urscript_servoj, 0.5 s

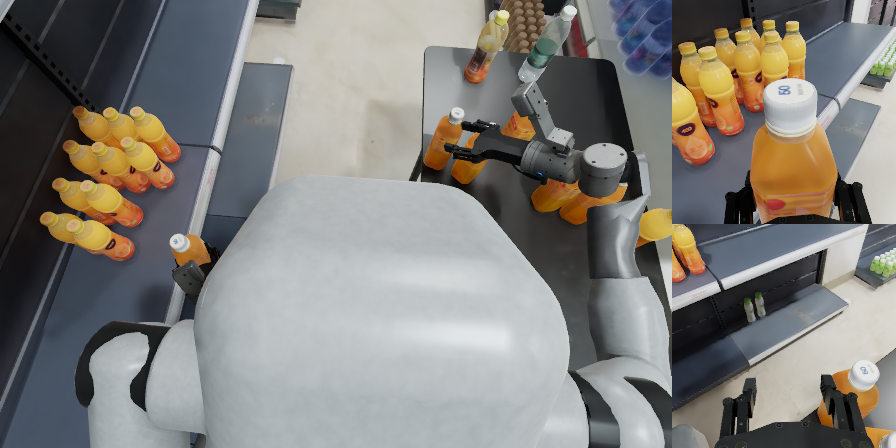R joints 12 41 -4 -98 21 30 57, 488 -178 261, 49 76 -42, 84 -54 1, 59. L joints 62 -5 1 -122 -6 -19 31, 220 362 120, 77 59 -23, 61 -79 1, 61. Camera 17 26 894, 37 4 -93, 11 -99 0
servoj([0.2037, 0.7160, -0.0766, -1.7138, 0.3651, 0.5300, 0.9870]) # right
rq_move(46) # right
servoj([1.0807, -0.0887, 0.0158, -2.1294, -0.0962, -0.3329, 0.5405]) # left
rq_move(42) # left

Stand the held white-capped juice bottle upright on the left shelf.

servoj([0.2427, 0.8206, 0.0039, -1.4162, 0.3927, 0.3448, 1.1377]) # right
rq_move(40) # right
servoj([1.1285, -0.1037, -0.0303, -2.0336, -0.2326, -0.5303, 0.8707]) # left
rq_move(183) # left
